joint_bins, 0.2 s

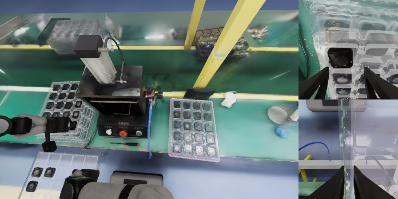R joints -60 14 -96 -103 -38 2 -68, 254 91 69, -1 -1 -100, 1 100 -1, 12. L joints -56 54 -68 -83 -71 -42 -31, 469 272 102, 25 1 -97, -8 100 -1, 49. Camera 350 -176 671, 43 7 -90, 6 -100 -5

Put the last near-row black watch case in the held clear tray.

128 128 128 128 128 128 128 0 129 127 128 128 130 131 125 142
